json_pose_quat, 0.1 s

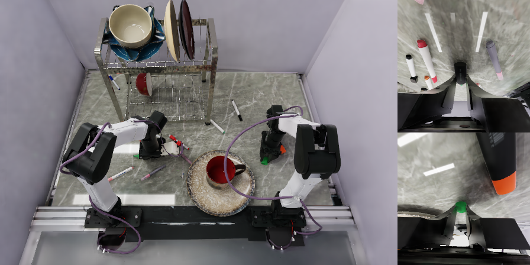R 244 -296 14, -1 0 -100, -25 -97 0, 25. L 256 206 15, 1 -4 -100, -100 -1 -1, 26. Camera -184 8 956, 51 -2 -86, -1 -100 2
{"right": {"position": [0.244, -0.296, 0.014], "rotation": [0.001, -0.992, 0.124, 0.003], "gripper": 0.025}, "left": {"position": [0.256, 0.206, 0.015], "rotation": [0.012, 0.709, -0.705, 0.020], "gripper": 0.026}}

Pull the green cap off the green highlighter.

{"right": {"position": [0.241, -0.296, 0.013], "rotation": [0.001, -0.992, 0.123, 0.008], "gripper": 0.000}, "left": {"position": [0.253, 0.207, 0.014], "rotation": [0.017, 0.709, -0.705, 0.009], "gripper": 0.000}}
